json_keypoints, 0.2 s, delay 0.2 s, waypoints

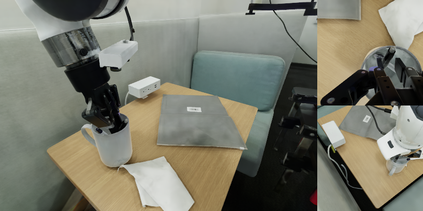R 593 289 111, -25 -12 -96, -45 89 0, 25. Camera 350 491 353, 44 -73 -52, -86 -51 0
{"arm": {"points": [622.8, 304.1, 226.4, 603.3, 269.3, 111.0, 582.8, 309.5, 111.2]}}

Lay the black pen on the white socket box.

{"arm": {"points": [614.6, 300.4, 220.4, 596.7, 266.5, 104.5, 576.2, 306.3, 104.7]}}
